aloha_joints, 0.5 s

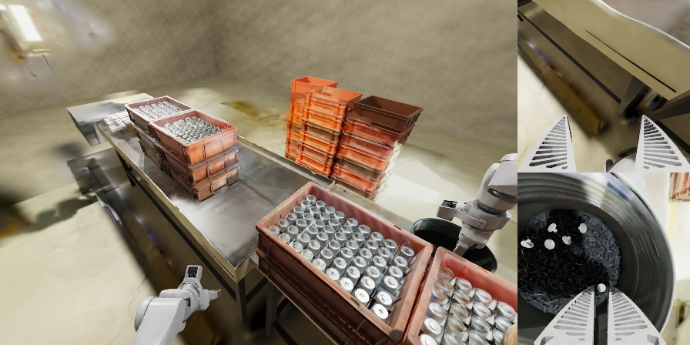R joints 43 -65 -134 -61 42 -33 43, 473 -648 154, 3 -18 -98, 66 -73 16, 21. L joints 67 1 0 -101 0 53 1, 441 242 -47, 50 2 -86, 0 -100 -3, 119. Base. Camera 57 27 799, 81 0 -58, 0 -100 0
[1.178, 0.019, 0.003, -1.765, 0.001, 0.932, 0.013, 0.99, 0.756, -1.132, -2.340, -1.065, 0.732, -0.578, 0.753, 0.18, 0.000, 0.000, 0.000]

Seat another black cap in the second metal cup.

[1.178, 0.019, 0.003, -1.765, 0.001, 0.932, 0.013, 0.99, 0.751, -1.123, -2.336, -1.050, 0.736, -0.568, 0.760, 0.18, 0.000, 0.000, 0.000]
